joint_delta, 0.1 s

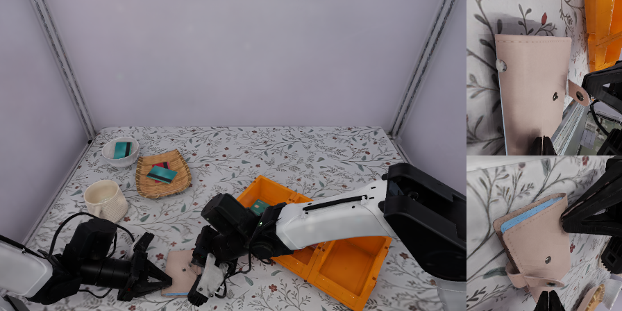R joints 66 120 77 -4 -9 -99, 190 101 52, 14 67 -73, 13 72 68, 0. L joints -36 80 7 32 38 -62, 147 165 32, 12 -85 -52, 7 -51 86, 0. Camera -165 -3 668, 76 3 -65, 3 -100 -2

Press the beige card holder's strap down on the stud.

R513522516506500514501 L504506504465487506500
